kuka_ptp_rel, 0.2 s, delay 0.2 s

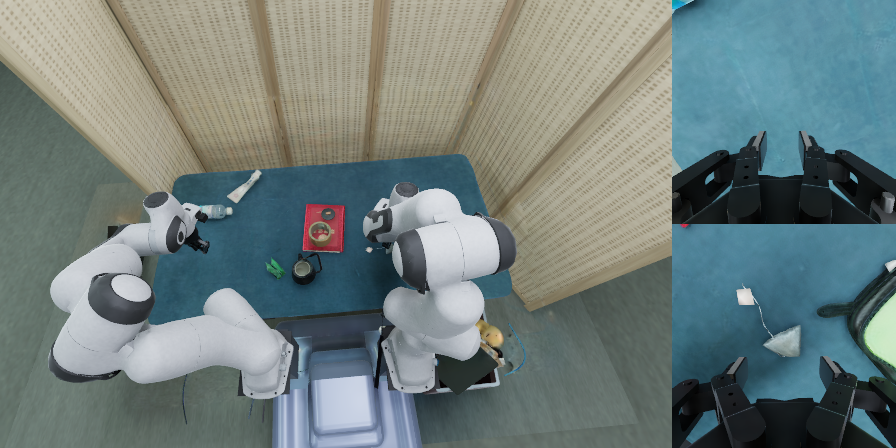R joints -32 -5 37 -160 8 156 -101, 376 -229 91, 0 0 -100, 80 -60 0, 68. L joints 131 31 -91 -147 47 135 -20, 351 502 127, 0 0 -100, -38 -92 0, 32. Camera -190 -9 1214, 50 0 -87, -4 -100 -2

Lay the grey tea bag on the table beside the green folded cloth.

R: PTP_REL {A1 0.01, A2 0.30, A3 -0.11, A4 -0.04, A5 -0.19, A6 0.22, A7 0.09}
R: GRIP(68.1)
